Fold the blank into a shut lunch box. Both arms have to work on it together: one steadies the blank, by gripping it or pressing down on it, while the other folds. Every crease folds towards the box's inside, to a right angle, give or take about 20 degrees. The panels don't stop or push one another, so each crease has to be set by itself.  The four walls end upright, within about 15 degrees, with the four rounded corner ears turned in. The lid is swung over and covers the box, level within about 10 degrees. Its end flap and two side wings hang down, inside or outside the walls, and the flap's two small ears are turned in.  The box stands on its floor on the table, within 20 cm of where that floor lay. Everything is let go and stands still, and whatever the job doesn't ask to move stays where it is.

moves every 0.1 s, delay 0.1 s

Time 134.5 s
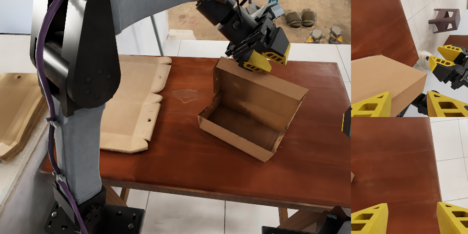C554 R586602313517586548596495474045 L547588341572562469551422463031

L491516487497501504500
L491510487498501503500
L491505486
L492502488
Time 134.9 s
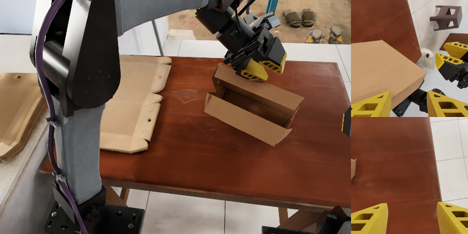C554 R586602313517586548596495474045 L546592339570563466553422466031

L493499491
L495499493
L495498494
L495498494
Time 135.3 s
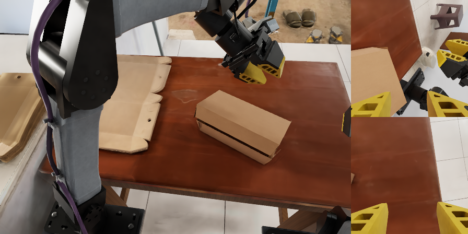C554 R586602313517586548596495474045 L545592338570563465553422466031

L495497494
L497497496
L499497498
hold
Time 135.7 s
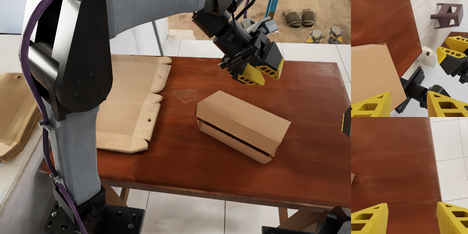C554 R586602313517586548596495474045 L544591336570563466553422465031

hold
L499502500
hold
hold
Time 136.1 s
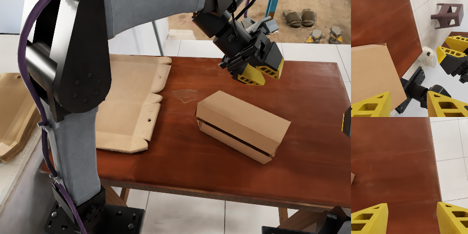C554 R586602313517586548596495474045 L544592336570563466553423465031

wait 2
L492500488
L483500476
L484499476
L486500478
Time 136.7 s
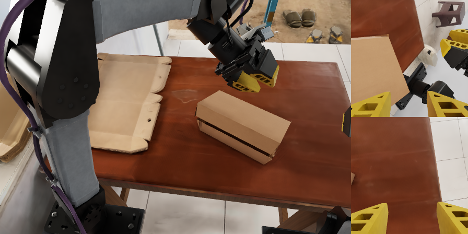C554 R586602313518586548596495474045 L539593330569564465554423465031

L489504482
L488511482
L492512486
L495511491
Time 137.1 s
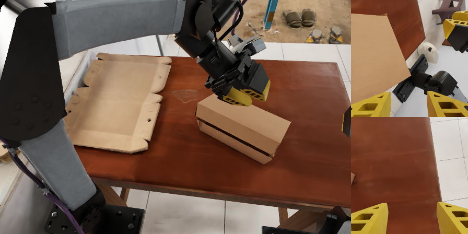C554 R586602313518586548596495474045 L534595323569563465552423464031

L497511494
L498510496
L500506498
L501506499
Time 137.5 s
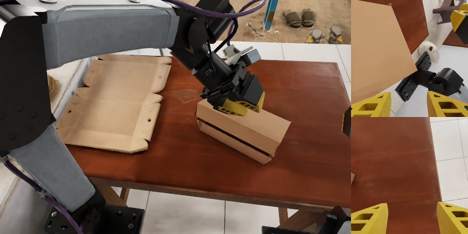C554 R586602313518586548596495474045 L533598321569563466552423464031

L501506499
L500508499
L499509498
L500507499
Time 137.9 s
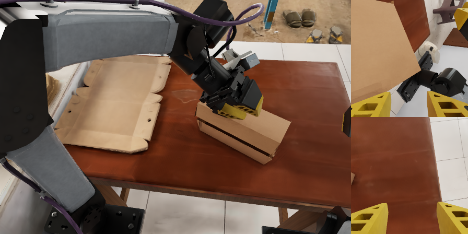C554 R586602313518586548596495474045 L533600320570563466552423463031

L500504500
hold
hold
hold
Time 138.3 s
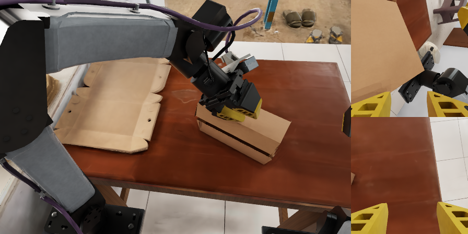C554 R586602313518586548596495474045 L533601320570563466552423463031

hold
L500505499
L499510497
L498514495
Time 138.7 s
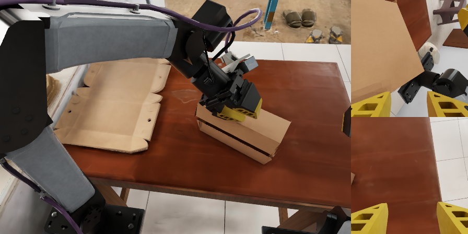C554 R586602313518586548596495474045 L532602320570563466553423465031

L497515495
L498515496
L497518496
L498521496
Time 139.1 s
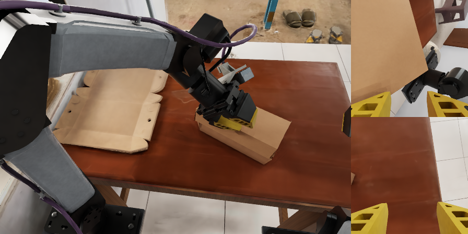C554 R586602313518586548596495474045 L531608318569563466553423465031

L499522497
L501521499
L502522501
L503522502
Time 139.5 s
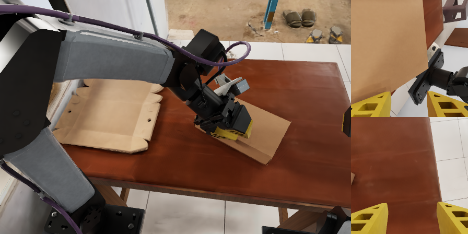C554 R586602313518586548596495474045 L530614316570563466552423465031

L503522503
L503520503
L502519502
L501517501
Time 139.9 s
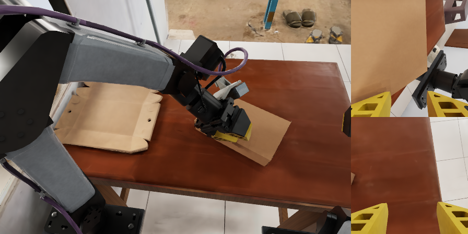C554 R586602313518586548596495474045 L530616317571562467551422463031

L500515500498499502500
L498497501497499503500
L496479502497500503500
L485473510499498503500
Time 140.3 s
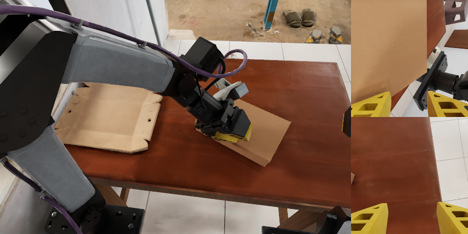C554 R586602313518586548596495474045 L530616316571562467552422464031

L476470520502497501500
L475479518502497501500
L470484520502497501500
L469485518502498501500
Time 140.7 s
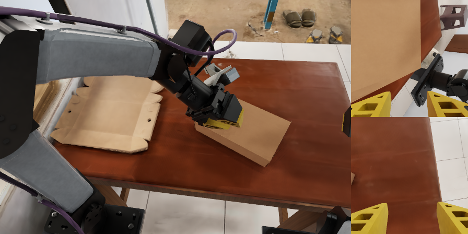C554 R586602313518586548596495474045 L523609323572564473554424464031

L473484516
L474481517503498499500
L476481515502499499500
L475481515502499499500
